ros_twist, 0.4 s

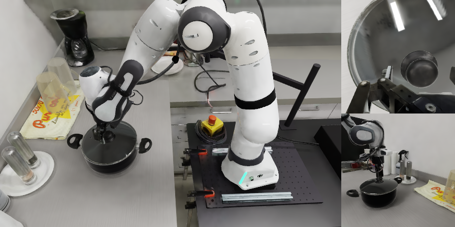R 544 -155 144, -1 0 -100, 35 94 -1, 88. Camera 299 528 929, -3 -72 -70, -100 4 0

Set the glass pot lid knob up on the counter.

twist: {linear: {x: -0.001, y: 0.001, z: 0.000}, angular: {x: 0.00, y: 0.00, z: 0.00}}
gripper: {position: 0.044}
